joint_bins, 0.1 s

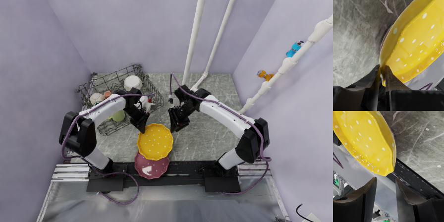R joints 38 91 77 -62 -27 20, 177 -51 175, -11 50 -86, 35 -79 -50, 29. L joints -26 95 69 -64 32 18, 198 118 116, -22 -49 -85, -63 -59 50, 9. Camera -123 6 855, 52 -2 -86, -1 -100 2

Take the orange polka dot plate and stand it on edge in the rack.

128 129 129 125 127 124 82 126 128 138 120 114 134 0
